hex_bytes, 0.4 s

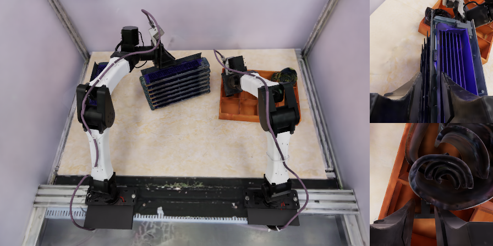R 159 933 673, -13 82 56, 98 0 22, 26. L -89 753 713, 94 24 26, 32 -28 -91, 27. Camera 956, -5 88 48, 100 6 0

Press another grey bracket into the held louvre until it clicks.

800800800800800800B428F083C7B9800800800B12
